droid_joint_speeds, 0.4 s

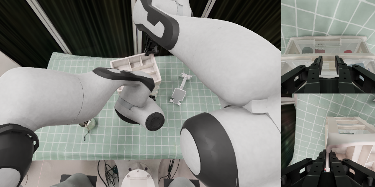R joints 9 23 3 -95 16 115 31, 629 -61 247, -9 26 -96, -95 -31 0, 5. L joints 7 22 -45 -137 90 138 5, 451 -34 87, 56 17 -81, -30 95 -1, 26. Camera 166 -40 848, 38 0 -93, 3 -100 1

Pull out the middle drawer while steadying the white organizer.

[0.00, 0.00, 0.00, 0.00, 0.00, 0.00, 0.00, 0.99, 0.01, 0.00, -0.01, 0.00, -0.01, 0.00, 0.01, 0.65]
